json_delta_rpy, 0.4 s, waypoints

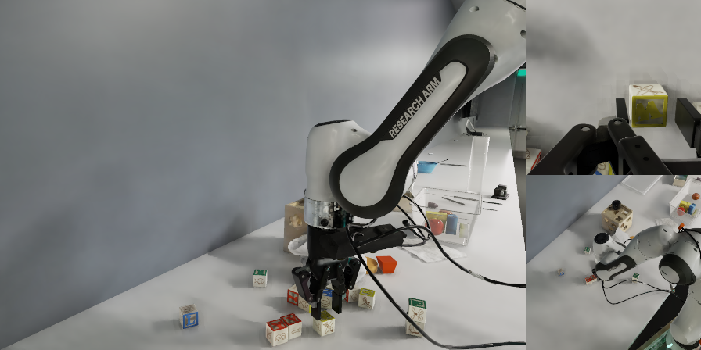R 501 101 47, -2 -1 -100, 26 96 -1, 43. Camera 141 588 413, 73 -65 -19, -66 -75 2

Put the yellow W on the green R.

{"arm": {"position": {"x": 7.0, "y": 1.8, "z": -28.0}, "rotation": {"roll": 0.6, "pitch": -0.8, "yaw": 0.7}, "grip": 0.04}}
